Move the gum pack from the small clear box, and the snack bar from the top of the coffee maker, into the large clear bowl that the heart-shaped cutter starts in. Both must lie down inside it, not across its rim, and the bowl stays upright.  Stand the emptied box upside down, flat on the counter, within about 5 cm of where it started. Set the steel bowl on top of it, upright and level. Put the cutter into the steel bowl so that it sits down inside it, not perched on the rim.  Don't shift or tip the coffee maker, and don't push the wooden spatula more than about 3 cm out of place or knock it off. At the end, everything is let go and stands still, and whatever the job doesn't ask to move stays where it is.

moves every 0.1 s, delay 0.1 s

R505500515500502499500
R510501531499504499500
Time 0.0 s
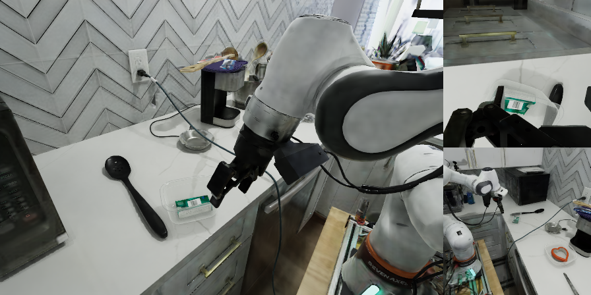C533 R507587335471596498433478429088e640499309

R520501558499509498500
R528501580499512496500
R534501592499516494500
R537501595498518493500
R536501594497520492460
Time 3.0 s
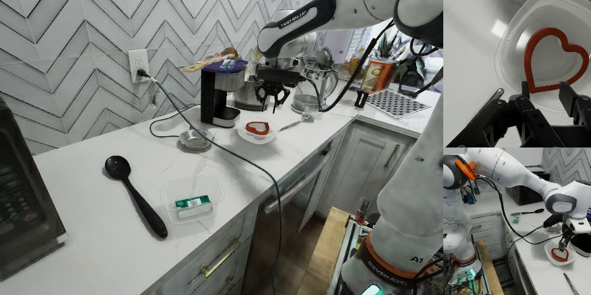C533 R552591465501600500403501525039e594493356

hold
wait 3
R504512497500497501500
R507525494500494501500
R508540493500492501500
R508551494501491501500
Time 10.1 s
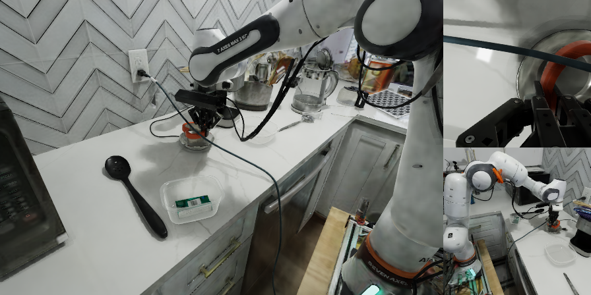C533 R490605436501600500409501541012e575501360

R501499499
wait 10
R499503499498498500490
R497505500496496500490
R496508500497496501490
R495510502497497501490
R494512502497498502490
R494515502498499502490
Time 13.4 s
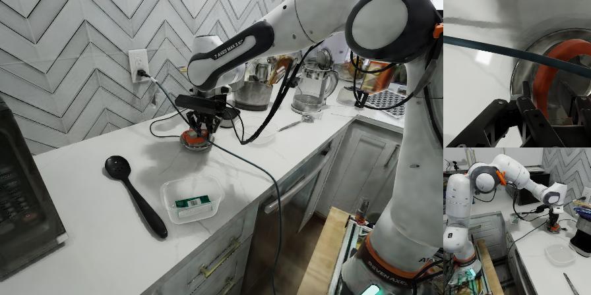C533 R489610437500600498407501538037e573503363

R497467501
R497461501
R498467499
R500476498
R502486496
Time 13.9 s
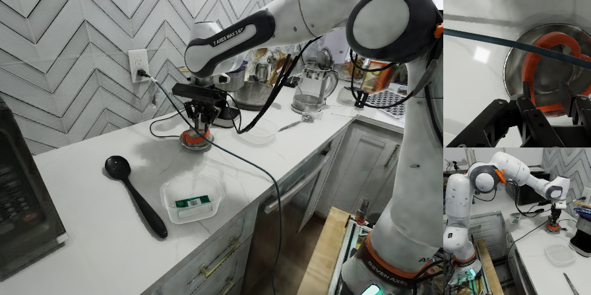C533 R487601439500600498408500538037e573502362

R504492495
R504493495
R504493495
R503493496
R502494497
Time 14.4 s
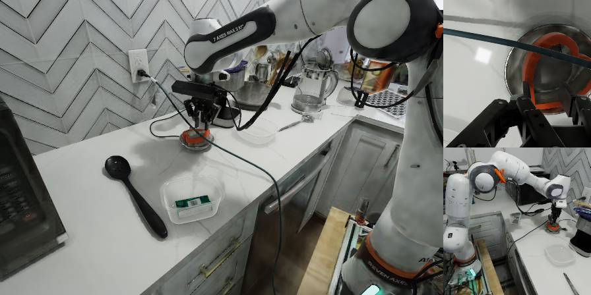C533 R487600438500600497408501538037e574502362

R501496498
R501498499
hold
hold
hold
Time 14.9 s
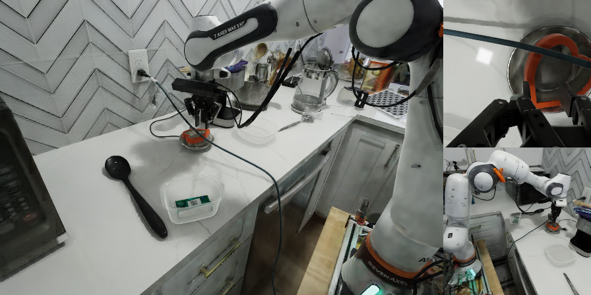C533 R487598438501600497408502538037e574502361

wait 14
R499487500500502500500
R499473500500504500500
R500458492500508500500
R500447484501512500500
R501455457501518499506
R501468433501522499507
R503486414501527499505
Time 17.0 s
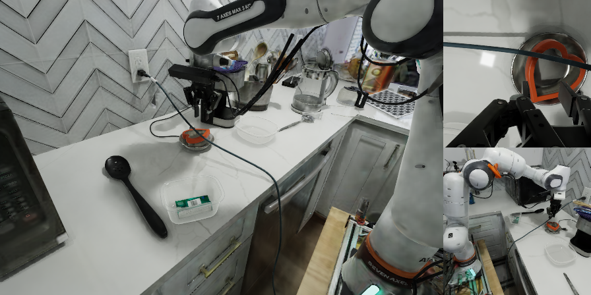C533 R486586432500600497412501548041e577499357

R507500405501529498500
R510509403501531499500
R510513406502532500500
R511515409503532500500
R511516410503532500500
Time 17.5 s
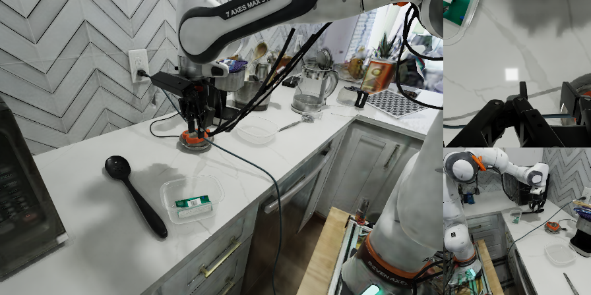C533 R485586397502600495434505575044e586492342

R509516411504530501500
R508515412504528501500
R507515420503523502500
R506514428503518502500
R505509456503512502500
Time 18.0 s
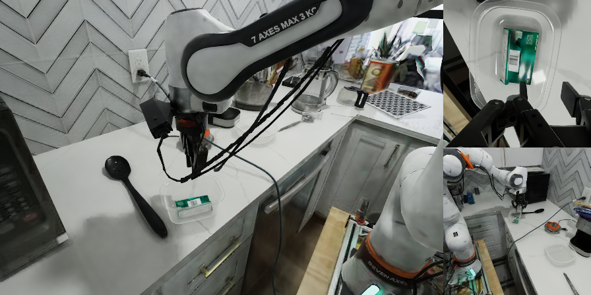C533 R487593363503600496460505592044e594489332

R503504479502508502500
R501499496502506503500
R499497503501505503500
R498497503501504503500
R498497503501503503500
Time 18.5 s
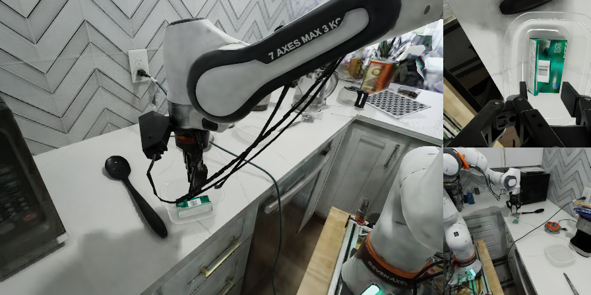C533 R489596354503600497467504594044e597489328

R498497502501502502500
R499498501
hold
hold
hold
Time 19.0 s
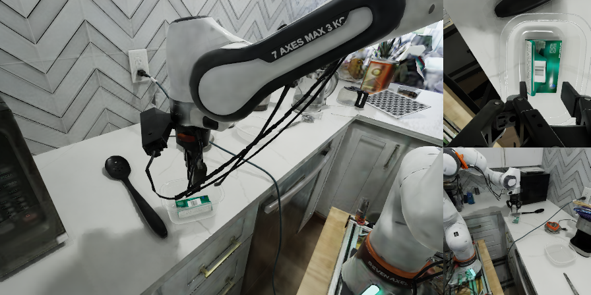C533 R488595355501600498469502595044e598489328

hold
hold
R501512501500499500500
R502523503500498500500
R502535503
R501543503500497499500
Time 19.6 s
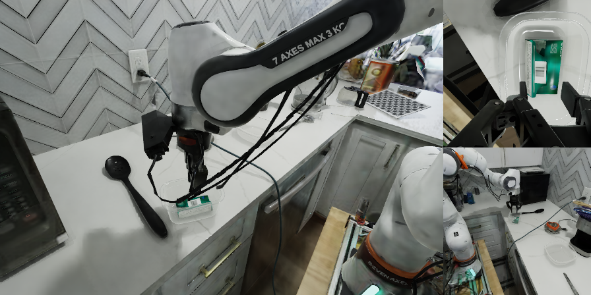C533 R489597355500600498469502595044e597489328

R499541502500496499500
R498536502500496499500
R497528503501496499500
R497522504501497499500
R497517504501497499500
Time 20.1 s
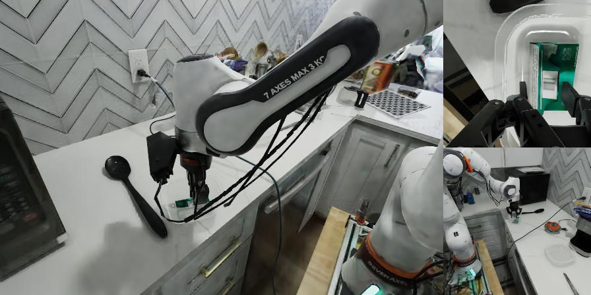C533 R489610355500600497469503595044e593489330

R496515504501497499500
R496512504502497499500
R497513504502497498500
R497513503501497498500
R498513503501497498500
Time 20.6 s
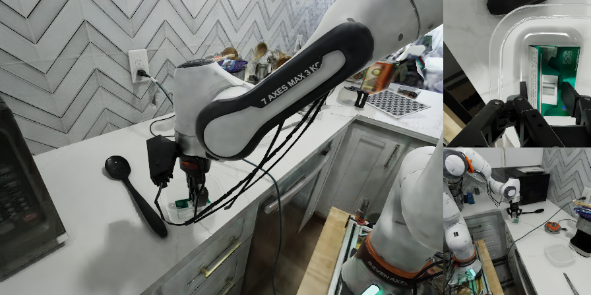C533 R489612355499600498469502595043e592490331

R498513503501497498494
R498513503501497498494
R498514503501497498488
R498513504501497498493
R498513504501497498465
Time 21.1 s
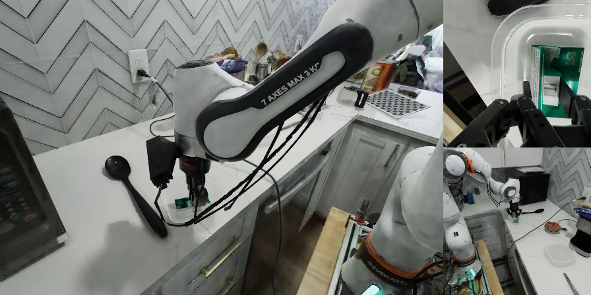C533 R489612355499600498468502595033e592490331

R498512504501498498470
R499510503501498498472
R499508502500499498479e492502505
R500508502500499498479
R500508502500499499479
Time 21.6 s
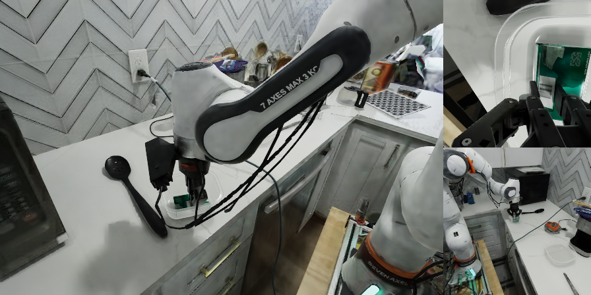C533 R488613355500600499467501594021e591490331

R500508502
R500508502
R500508502
R500508502
R500501501
R500494500
R501483499
R502472497
R502454497
R502439497
R503418497
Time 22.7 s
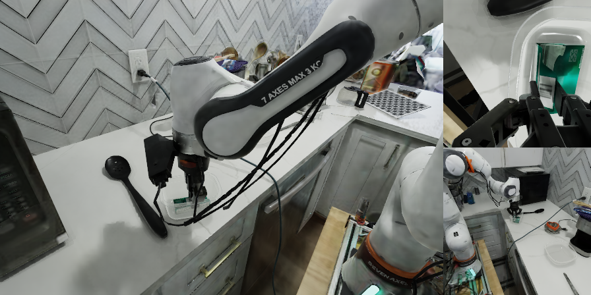C533 R488609355500600499467501594021e593490330

R504404496
R504393496500498500490
R504388495500496501490
R512398504500494502490
R520410513501493502490
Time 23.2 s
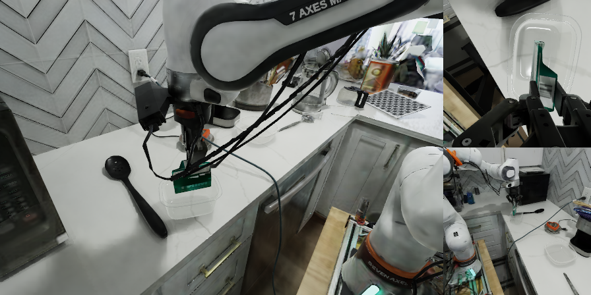C533 R488577356499600503465497594021e603489325

R537437535501493502490
R550459553502492502490
R560482566504491502490
R566498571505490502490
R566509571506489503490
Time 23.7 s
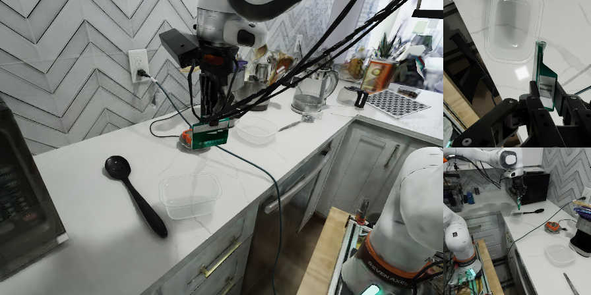C533 R500559374495600506458492591021e612489321

R562513571507488504490
R556515572508488505490
R551515574508488506490e516504492
R544514577507488506490e507501500
R540513580507488505490
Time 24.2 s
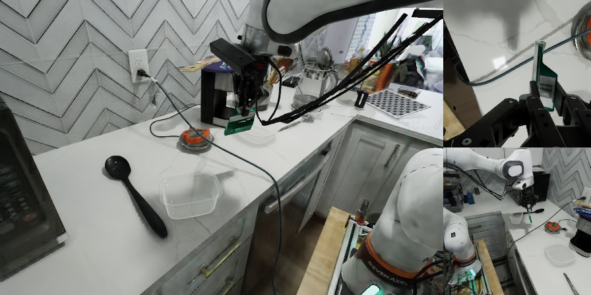C533 R520566404490598514448483584021e619490319

R533513583507488504490
R527514586507489504490
R521515589506489503490
R517515592506490503490
R514515595505491502490
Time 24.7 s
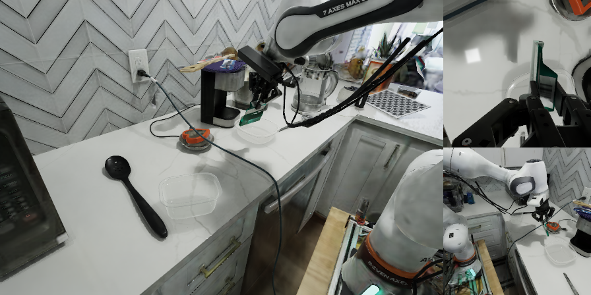C533 R533573436481596522440471575021e615489327

R511516596504492503490
R506522581503493502490
R501528565502494501490
R495519540501496501490
R492508522500497501490
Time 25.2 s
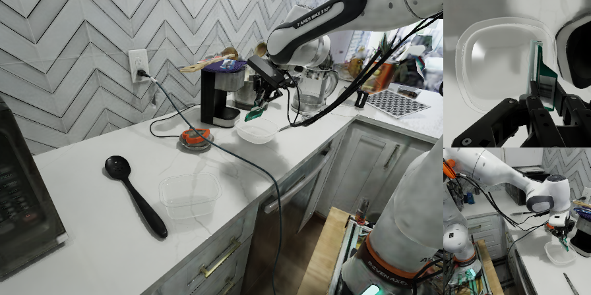C533 R540584464478594525435466569021e603489343

R491496511
R492489505
R493487503
R494488501
R495491500
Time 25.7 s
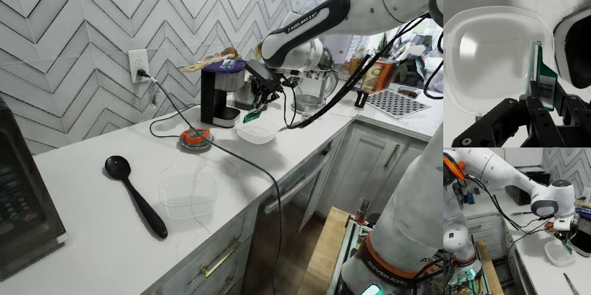C533 R539586469477594526435466567021e599490347

R497494498
R499498496
R500499497
R501500497
R501500498
